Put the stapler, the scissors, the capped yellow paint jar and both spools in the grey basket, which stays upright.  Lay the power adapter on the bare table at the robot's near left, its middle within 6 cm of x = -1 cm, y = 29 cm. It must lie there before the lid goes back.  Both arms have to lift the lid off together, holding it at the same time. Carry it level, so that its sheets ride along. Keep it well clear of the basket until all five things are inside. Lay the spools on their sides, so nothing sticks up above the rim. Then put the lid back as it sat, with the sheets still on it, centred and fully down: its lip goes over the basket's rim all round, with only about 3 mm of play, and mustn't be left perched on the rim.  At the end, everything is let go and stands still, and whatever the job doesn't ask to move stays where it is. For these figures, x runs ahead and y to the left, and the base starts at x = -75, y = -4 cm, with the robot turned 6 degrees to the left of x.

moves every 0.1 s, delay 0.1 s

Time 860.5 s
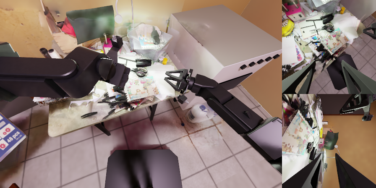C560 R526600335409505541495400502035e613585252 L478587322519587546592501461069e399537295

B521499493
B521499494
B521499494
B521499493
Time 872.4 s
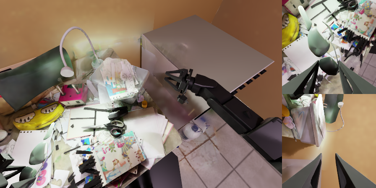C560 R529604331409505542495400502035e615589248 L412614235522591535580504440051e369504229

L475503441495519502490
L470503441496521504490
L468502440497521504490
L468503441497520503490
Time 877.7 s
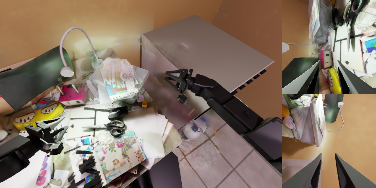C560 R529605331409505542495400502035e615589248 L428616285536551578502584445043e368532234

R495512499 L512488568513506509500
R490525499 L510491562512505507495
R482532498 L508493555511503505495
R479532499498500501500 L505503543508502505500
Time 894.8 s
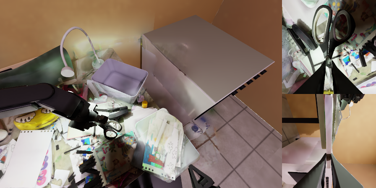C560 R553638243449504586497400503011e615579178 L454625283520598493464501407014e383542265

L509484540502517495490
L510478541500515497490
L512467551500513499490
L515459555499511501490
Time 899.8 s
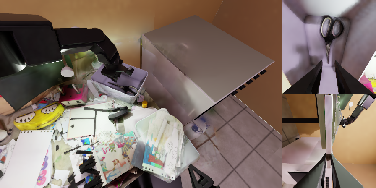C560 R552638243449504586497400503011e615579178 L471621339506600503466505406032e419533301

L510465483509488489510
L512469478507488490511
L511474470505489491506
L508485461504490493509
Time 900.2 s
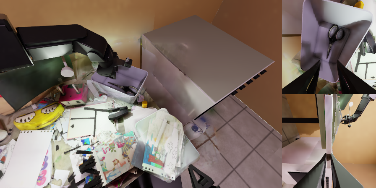C560 R551641244450504586497400504011e613581180 L471611337515597518489520403045e403534294

L506490456502491493507
L505499448501493494511
L503504445502493495508
L501508438501494495511
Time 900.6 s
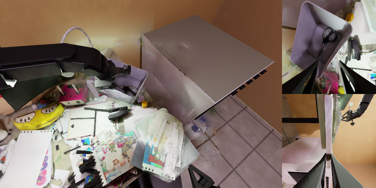C560 R551641244450504586497400504011e613581180 L471611322517595525509524403057e394539285

L501508435500494495507
L501506442501494495509
L503504447500494495506
L504506463500496496506
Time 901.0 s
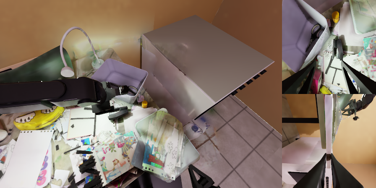C560 R551641244450504586497400504011e613581180 L470616302517593531524527407068e388547275

L506510476500498497500
L504509491
L506508496
L505503501
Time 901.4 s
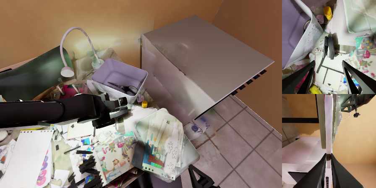C560 R551641244450504586497400504011e613581180 L470620294517593532528526408072e387553272

L504501501
hold
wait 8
L501505502499500502500
L502511504499499504500
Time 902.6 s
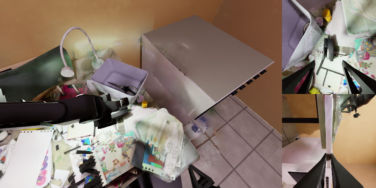C560 R551641244450504586497400504011e613581180 L471621295518593532528526408072e389555273

L505521508498498507500
L505529510497497509500
L505533512497498506500
L502532512499499504500
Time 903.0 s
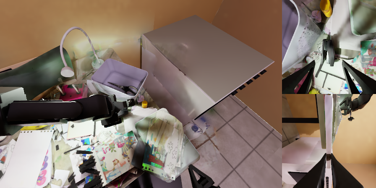C560 R551641244450504586497400504011e613581180 L474631298509595529527526407072e395559278

L497527510499498503500
L499522506
L499514504
L498510502
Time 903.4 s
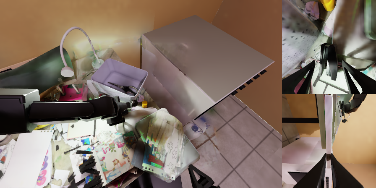C560 R551641244450504586497400504011e613581180 L474640301506596529528526408072e399563279

L499504501500500501495
L500501500500500500495
L501500500500501500492
L500500500500500500492
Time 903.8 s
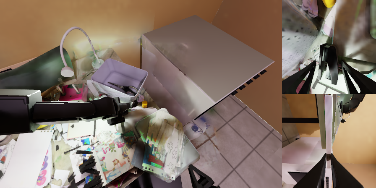C560 R551641244450504586497400504011e613581180 L474641301506596529528526408066e400564279

L500499500500500500492
L500499500500500500492
L500499500500500500492
L500499500500500500492
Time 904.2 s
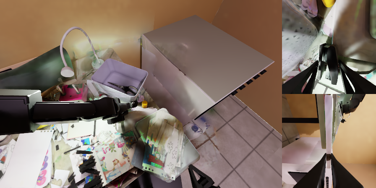C560 R551641244450504586497400504011e613581180 L474641301506596529528526408052e400564279

L500499500500500500492
L501499500500500500492
L500499500500500500492
L501499500500500500492
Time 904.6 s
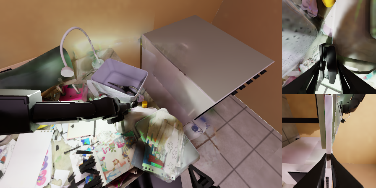C560 R551641244450504586497400504011e613581180 L474641301506596529528526408043e400564279

L501499500500500500492
L501499500500500499492
L501499500500500499495
L500499500500500500495
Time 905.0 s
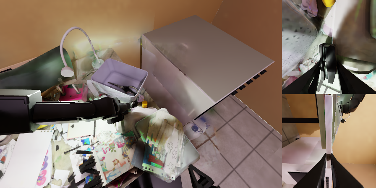C560 R551641244450504586497400504011e613581180 L474641301506596529528526408041e400564279

L500499500500500500506
hold
hold
hold
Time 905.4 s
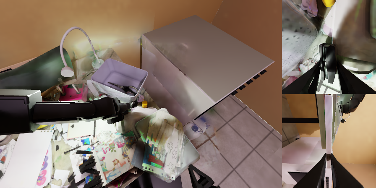C560 R551641244450504586497400504011e613581180 L474641301506596529528526408041e399564279

L500491499
L501483497
L502465495
L503449493501502498500
L499440500505506496500
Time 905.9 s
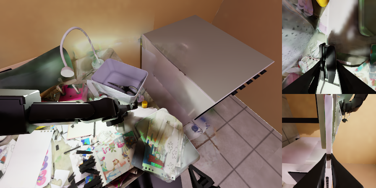C560 R551641244450504586497400504011e613581180 L473636297503597525527524407041e398562279

L496440502507510496500
L493451508506511498500
L495457517507511498500
L499463536508509499500e495462510
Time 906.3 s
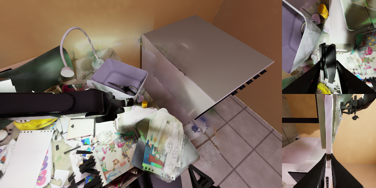C560 R552638243449504586497400503011e615579178 L473615295509595529514527405041e393548277

L500466546507508500500e500462514
L498475562507507504500
L498487569504505506500
L498493569502505506500
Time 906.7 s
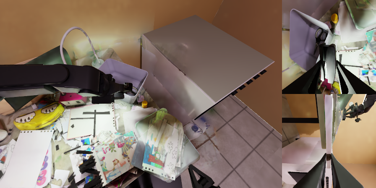C560 R552638243449504586497400503011e615579178 L474606313513594531497531405041e395535283

L495496565501504507500
L490499560499502509500
L491500555497502509500
L492496553497502508500
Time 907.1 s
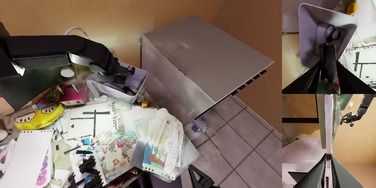C560 R552638243449504586497400503011e615579178 L473607332506597525484525405041e405529292

L490493552498501508500
L490491549500501507500
L491490545500502505500
L492490534501501504500
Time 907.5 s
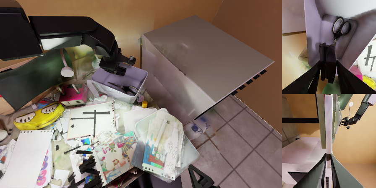C560 R552638243449504586497400503011e615579178 L472608345501598518475517405041e414525299

L492490528503499503500
L494491516
L496491511
L497491509
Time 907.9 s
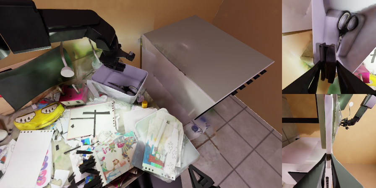C560 R552638243449504586497400503011e615579178 L470608350499598518475517405041e418524302

L498491509
L498490509
L499492507
L499496503
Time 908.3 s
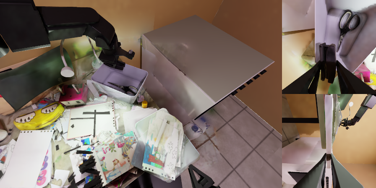C560 R552638243449504586497400503011e615579178 L470606352498598519475518405041e418523302

hold
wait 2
L500508501
L500517501
L501535498
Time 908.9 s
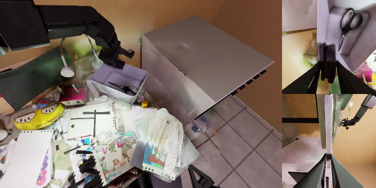C560 R552638243449504586497400503011e615579178 L469606353498598522475520405041e419524302

L501551494
L500561489496499501500
L499559490496499501500
L499546493
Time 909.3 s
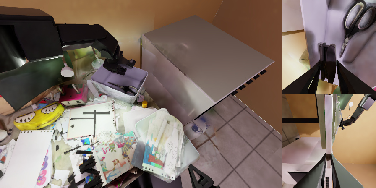C560 R552638243449504586497400503011e615579178 L470622354498598522474521406041e423532303

L498537495
L498526495
L498520494
L499514494499499500523
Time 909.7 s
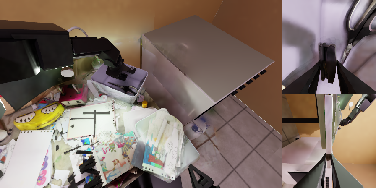C560 R552638243449504586497400503011e615579178 L470632354498598521475520405041e428538304

L500510494499499500523
L500509492498500500513
L500509492
L500509492
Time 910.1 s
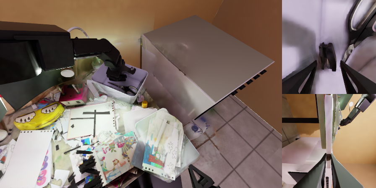C560 R552638243449504586497400503011e615579178 L470633355498598522476521405062e428539304

L500509492
L500508493
L500506495
L500502498
